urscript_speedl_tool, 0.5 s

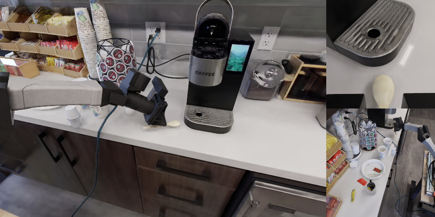R 1 415 472, 79 58 22, 26 1 -96, 8. Camera 453, 0 59 81, 100 0 0

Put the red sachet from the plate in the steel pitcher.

speedl(in_tool([-0.022, 0.001, 0.011, 0.00, -0.02, -0.01]), a=5)
rq_move(249)
